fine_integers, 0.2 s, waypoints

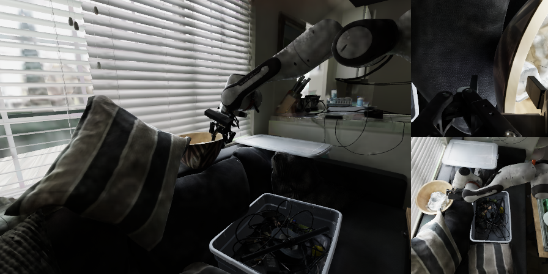R 827 -63 149, 36 1 -93, 93 5 36, 60. Camera 211 690 392, 66 -72 -21, -74 -67 -3
82651,-6277,14853,19679,20741,3782,6031

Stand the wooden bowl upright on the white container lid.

83816,-6299,13881,19527,20594,4139,6008
